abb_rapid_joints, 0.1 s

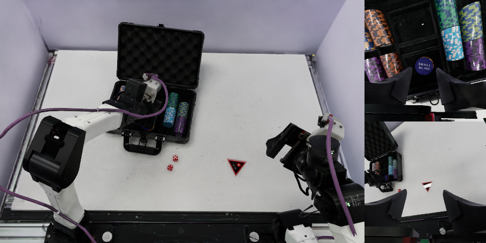R joints 11 31 53 -55 10 34, 185 -276 248, 85 0 -53, -25 -88 -40, 83. L joints -25 104 64 -11 0 -1, 396 125 57, 57 -26 -78, -41 -91 1, 58. Camera -164 9 954, 52 -1 -85, 0 -100 1
T_ROB_R: MoveAbsJ [11.0,30.9,52.9,-55.0,9.9,34.2], vmax, fine, tool0;
T_ROB_R: g_MoveTo 82.9;
T_ROB_L: MoveAbsJ [-24.8,103.6,63.8,-11.5,-0.1,-0.7], vmax, fine, tool0;
T_ROB_L: g_MoveTo 57.5;

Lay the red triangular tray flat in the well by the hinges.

T_ROB_R: MoveAbsJ [15.0,45.2,45.9,-42.4,5.6,20.2], vmax, fine, tool0;
T_ROB_R: g_MoveTo 82.4;
T_ROB_L: MoveAbsJ [-16.8,95.0,66.4,-23.2,2.9,2.7], vmax, fine, tool0;
T_ROB_L: g_MoveTo 56.9;
